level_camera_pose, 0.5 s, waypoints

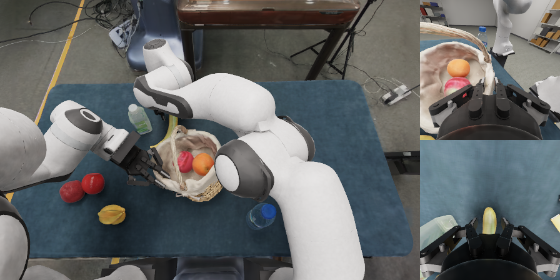R -167 828 481, 1 98 -18, 99 1 13, 60. L -158 690 183, 74 52 -43, -44 -11 -89, 21. Camera 854, -2 91 41, 100 2 0
R458707370501598482599501513060 L460672296574552457456489411021

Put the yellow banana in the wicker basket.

R461706372503599484599499513003 L461667295569549447456470415000
